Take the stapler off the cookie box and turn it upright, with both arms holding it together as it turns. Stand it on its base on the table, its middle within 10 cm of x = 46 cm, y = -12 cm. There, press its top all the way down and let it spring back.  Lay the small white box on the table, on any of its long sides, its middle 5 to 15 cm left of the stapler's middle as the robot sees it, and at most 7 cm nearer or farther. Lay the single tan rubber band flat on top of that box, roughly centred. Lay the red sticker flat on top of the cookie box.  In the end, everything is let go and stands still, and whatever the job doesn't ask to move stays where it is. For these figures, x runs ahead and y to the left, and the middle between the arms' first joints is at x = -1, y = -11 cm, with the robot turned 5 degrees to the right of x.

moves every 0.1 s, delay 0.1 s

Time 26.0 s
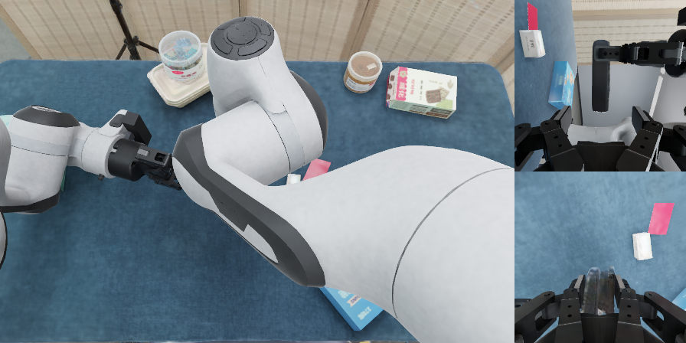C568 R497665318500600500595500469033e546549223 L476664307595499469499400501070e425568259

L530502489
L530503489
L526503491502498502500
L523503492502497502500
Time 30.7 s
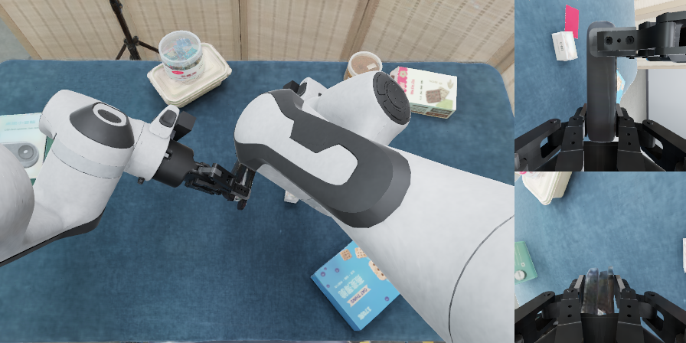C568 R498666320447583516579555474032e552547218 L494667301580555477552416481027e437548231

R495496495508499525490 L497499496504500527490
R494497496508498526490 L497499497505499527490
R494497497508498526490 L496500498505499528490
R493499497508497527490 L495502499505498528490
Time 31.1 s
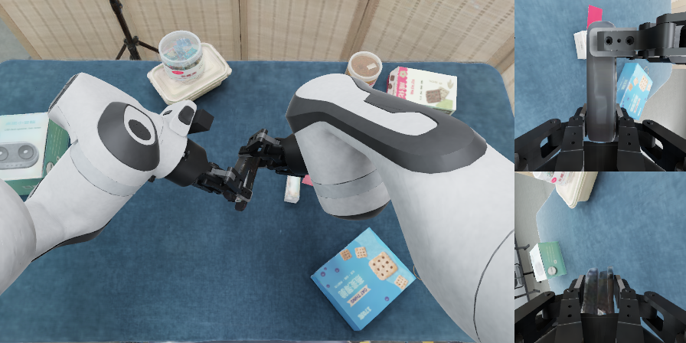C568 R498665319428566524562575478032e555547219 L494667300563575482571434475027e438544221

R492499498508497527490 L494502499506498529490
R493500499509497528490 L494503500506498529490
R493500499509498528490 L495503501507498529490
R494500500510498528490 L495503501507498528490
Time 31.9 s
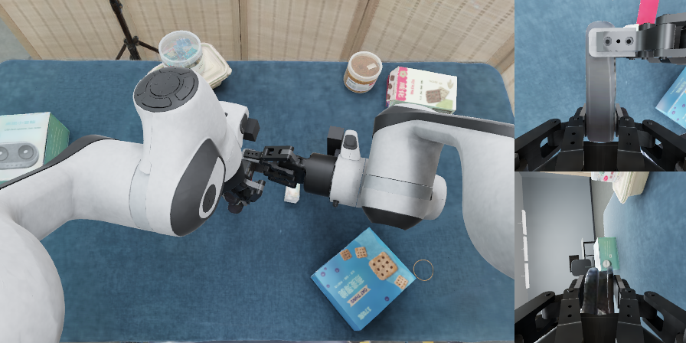C568 R497664318406516530514599492032e568556232 L492667299515599496594485469027e439542212

R496500505506499514534 L497503507504498514490
R496499506504499509534 L497502508502499508490
R497499507503499505533 L498502508500499505490
R498499505503499503524 L495502510500498504490
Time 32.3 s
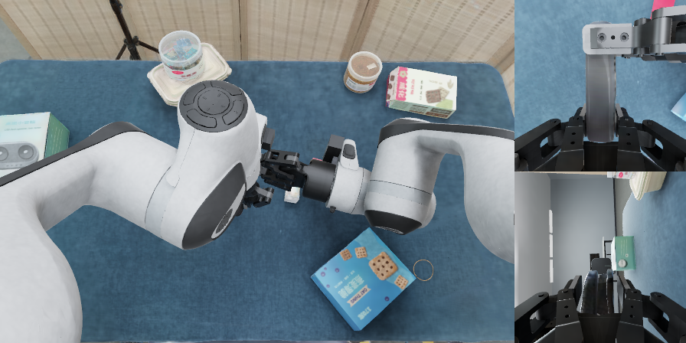C568 R496665317405503530502600496041e574561238 L493667298503600500595497468027e440542211

R500499503502499502515 L492502512500497504490
R500500501502499501505 L491502513500497503490
L492502512499497503490
R501502500 L493503509499498502490
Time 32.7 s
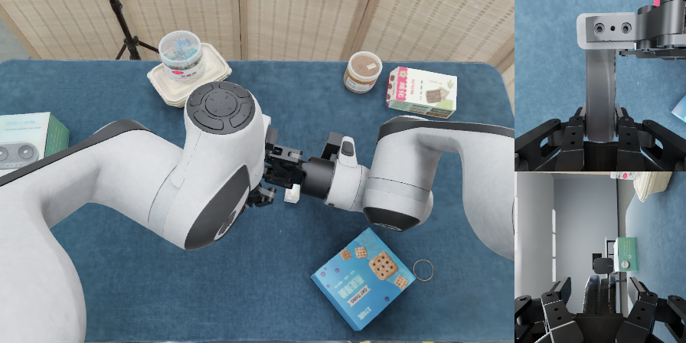C568 R496664319404500530500600498066e574562239 L493667299501600501595499469027e440542211

R502502499 L494503505
R502502499 L497502502
R501501499
L501499498
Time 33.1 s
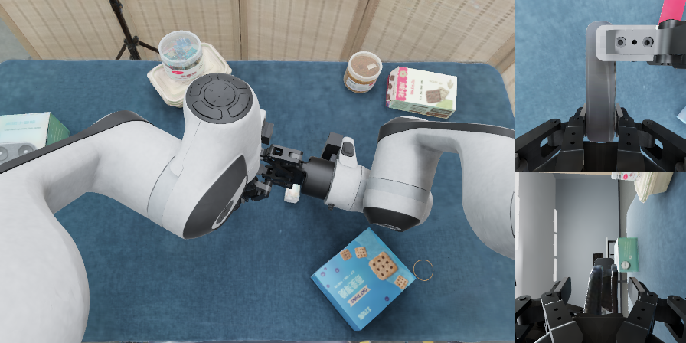C568 R496664319405500530499600499066e574563240 L491668301500600500595500470027e441543214

L501498498
R506500497 L501498498
R512500495 L501498498
R526500491 L501499498
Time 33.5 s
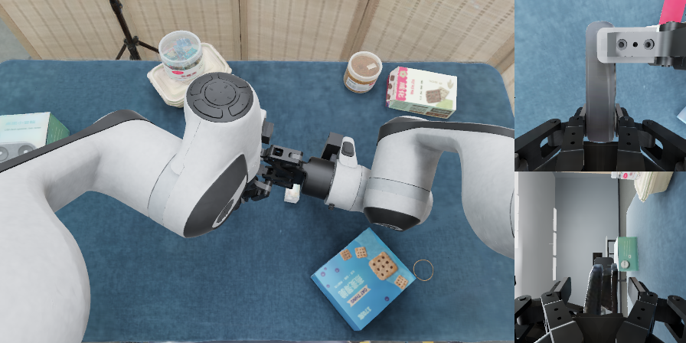C568 R496665319404500529499600499066e574563240 L491668301500600500595500470027e441543214

R538499488499501499500 L501500498
R534498489 L501500498
R538498484496503497500 L501508498
R539497480495503494500 L500515498
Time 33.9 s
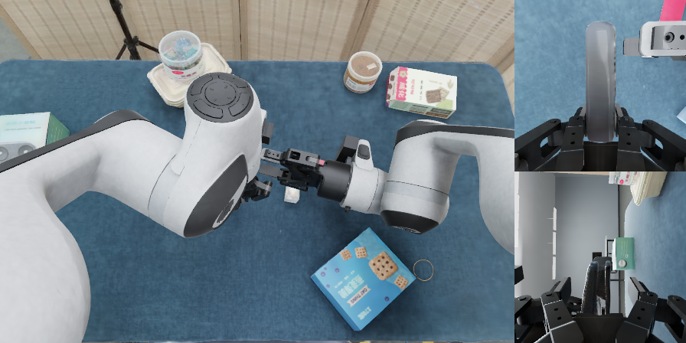C568 R505666318404500529500600499066e577563239 L491668301500600500595500470027e441543214

R536495478494502493500 L500519498
R538494475492503490500 L501532499
R539495474490505487500 L502544501
R534496474490505486500 L502545502
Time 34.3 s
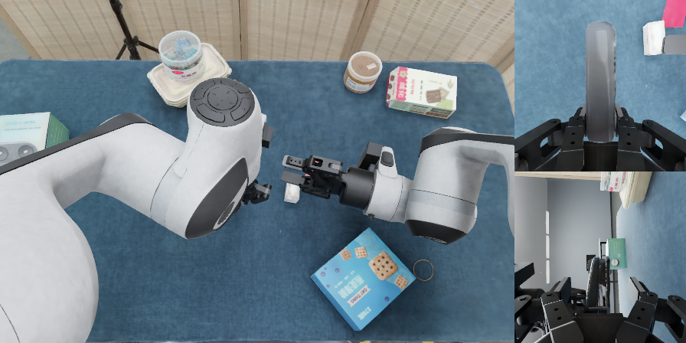C568 R516667314405506531505600496066e577559234 L491672301499600499595501470027e442543217

R533498474489505485500 L502551502
R532499473488506484500 L502552503
R533501474488506483500 L501554503
R537502472487507482500 L501555504
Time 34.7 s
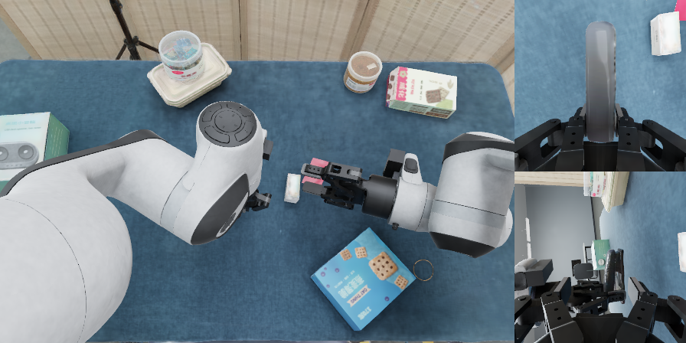C568 R525668309408520533517598487066e574553226 L492685300499600499595501470027e445547225

R541502470486508480500 L500556504
R536501473488507483500 L500546504
R538501472488508482500 L501540504
R541502470487508481500 L502534505
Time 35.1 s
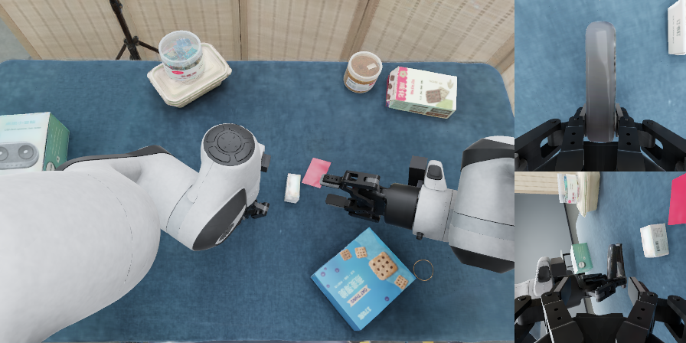C568 R534669304413536534530593477066e569548218 L491697300499600499595501470027e448551235

R534502474489507484500 L503525506
R537502473489508483500 L504519506
R540503471488509482500 L503516506
R534503474490508484500 L503512506
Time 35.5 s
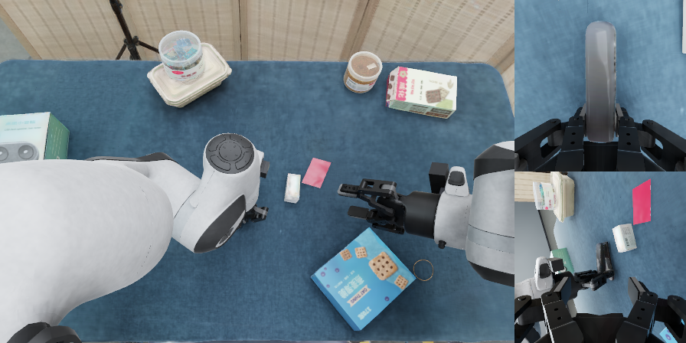C568 R545671298422554533543583466066e564544209 L491706300499600498595501470027e451555240

R537502473489509483500 L502510505
R540503472488509482500 L502509504
R535502475490508484500 L501509503
R538502474490509483500 L501509503502499499525
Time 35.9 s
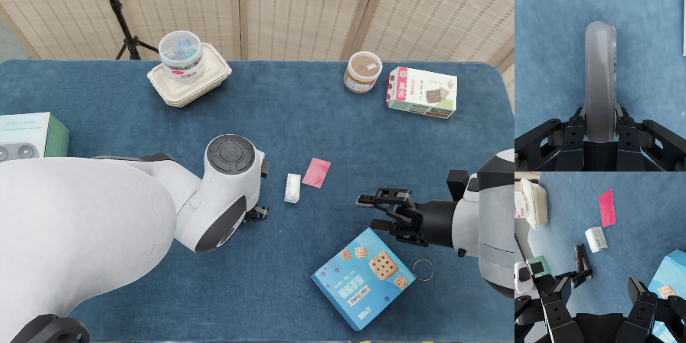C568 R554672292433568530553572456066e560542202 L491706301499600499595501470027e451556241

R541503472489510482500 L501509503502499499525
R535503475491509484500 L501509503501500499525
R538502474490509483500 L501508503501500499518
R541503472489509482500 L501507502501500500510
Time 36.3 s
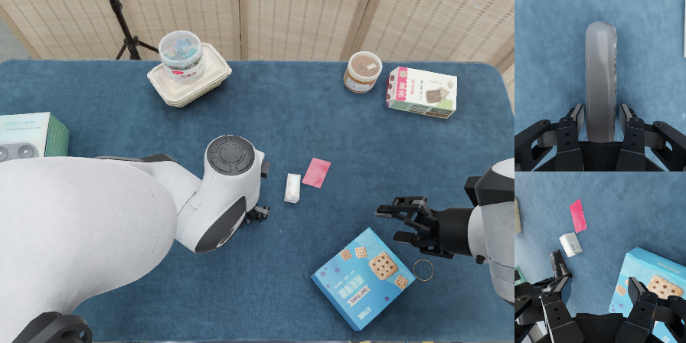C568 R564673287445579526560560447066e556541197 L491707301499600499595500470046e452556242

R535502476491509484500 L500505502
R500500500500500500500 L500500500
R500500500500500500500
R498501501
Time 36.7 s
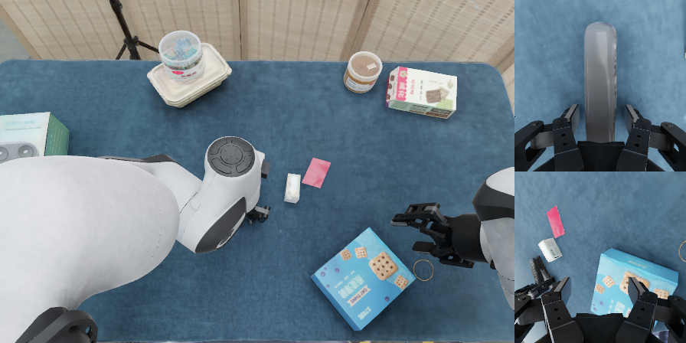C568 R570674283453585522564550442066e554541195 L492708301499600500595501470052e452556242

R503501501
R504500501
R504500501
R513500495499506495500 L500499501
R522499488498510491500 L500497503500499499500
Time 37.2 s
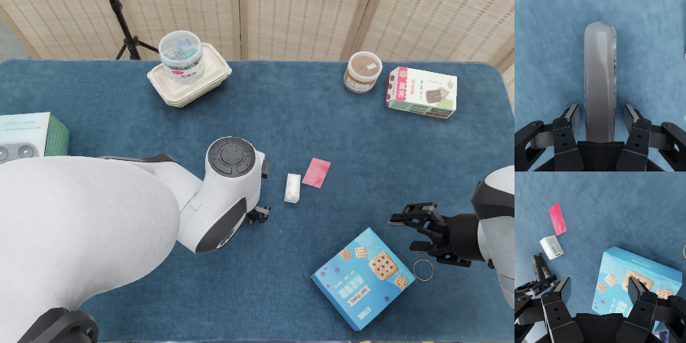C568 R570674283452585522564551443066e555541195 L492708301499600500595501470052e452556242

R533501479494511486500 L501490504
R540502471490510482500 L501483505
R532500473491508484500 L500482504
R533502474491508483500 L499473503
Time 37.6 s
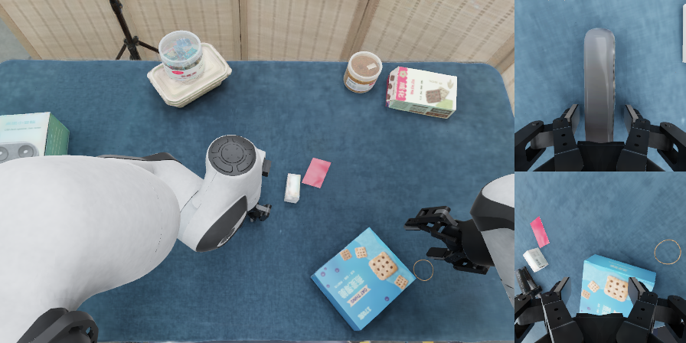C568 R578675281462590520565542436066e554541194 L492707302499600501595501470052e452556242

R534506473490508481500 L498466501
R526506477492507484500 L497469498
R523516479491507484500 L498468497
R521526481490507483500 L498468496
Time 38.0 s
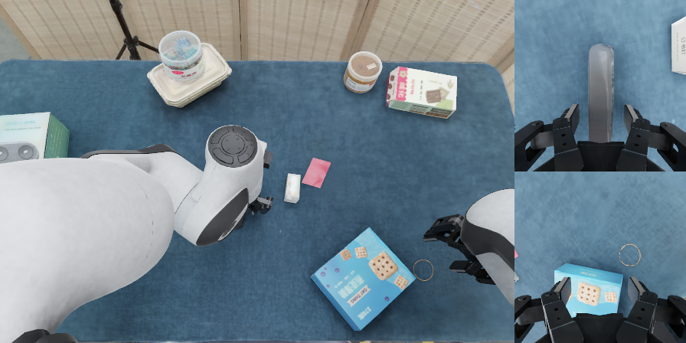C568 R587677275477596513566525429066e552541192 L493702305500600502596501471052e451554239

R516537484491507484500 L498473494497500499500
R510543489492506487500 L498477494497501499500
R504543493494505490500 L497482493497501499500
R502534496496504494500 L497487492496501500500
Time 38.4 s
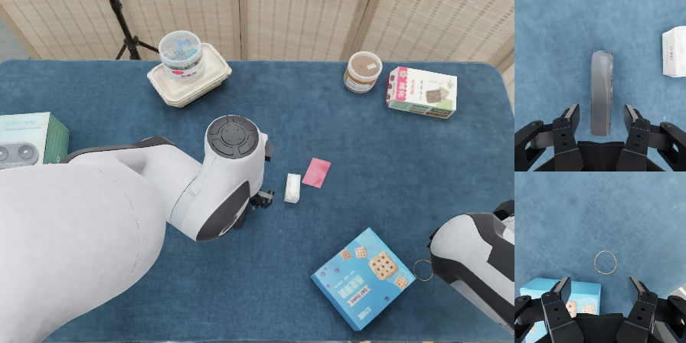C568 R593686270494600504565507424066e555541198 L493695306500600503596501472052e449552235

R501528498498504496500 L497490491496501500460
R501523499500503497500 L497492491496502499460
R501519500500503497500 L498492492496502499460
R500517501500503498500 L498492492496501499460
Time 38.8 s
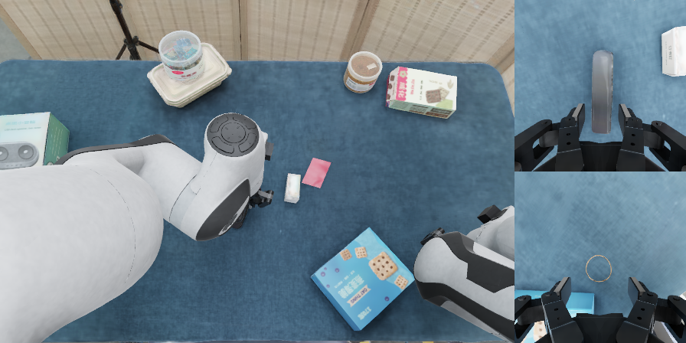C568 R594694269498600500564501423066e563543205 L493695306499600503596501472036e449551234

R499515501500503498500 L497492492497501499469
R499512502501503499500 L497492494498501499478
R500511502 L498494496499501500486
R501511502 L498496496499501500495
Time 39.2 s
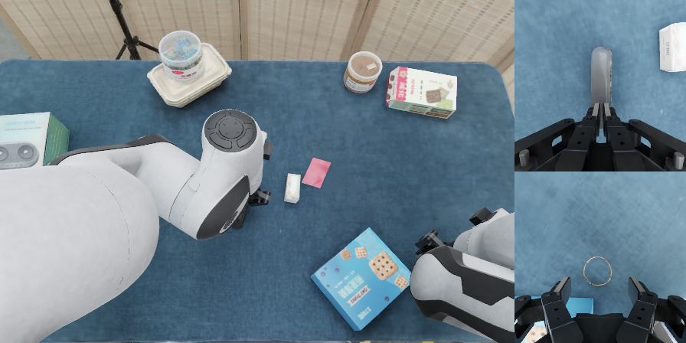C568 R593698269500600499563499423066e567544207 L493693305500600501596500471005e448551234

R502510502 L499499496
R502507502 L499501497
R501505503 L499502498
R500502503 L499502500
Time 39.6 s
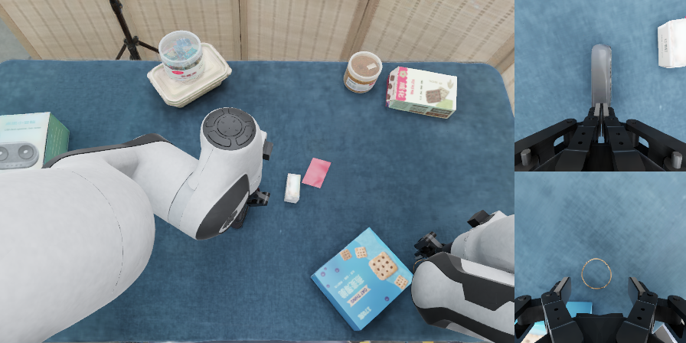C568 R594700269500600499563499422066e570545209 L492692304500600500595500470002e448550233

R500501503
R500500503
R500500503 L501501502
hold
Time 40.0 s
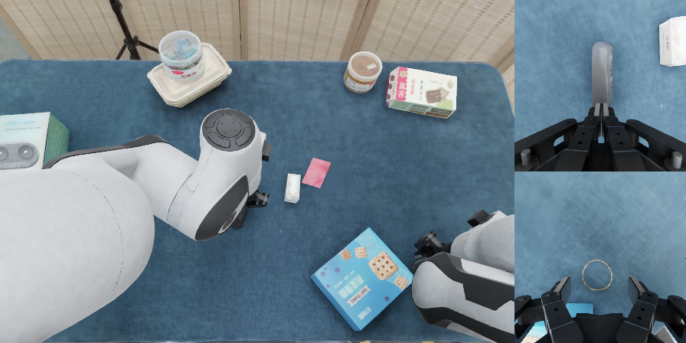C568 R594701269500600499563499422066e571545210 L492692304500600499595500470002e448550233

hold
hold
hold
hold
